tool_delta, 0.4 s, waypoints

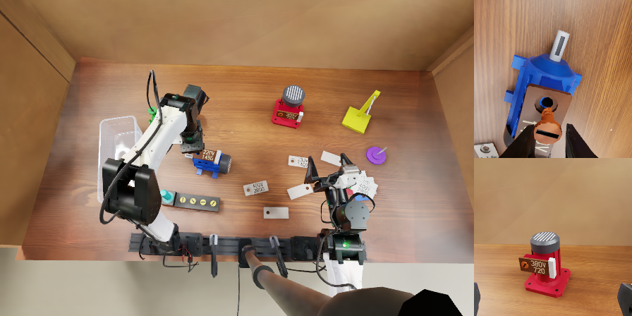R 256 705 270, -12 -3 99, 99 7 12, 95. L -145 789 343, 0 100 0, -11 0 99, 19. Camera 930, -1 93 36, 100 1 0

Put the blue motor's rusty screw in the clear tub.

R493476508509490492500 L541494490499499500496
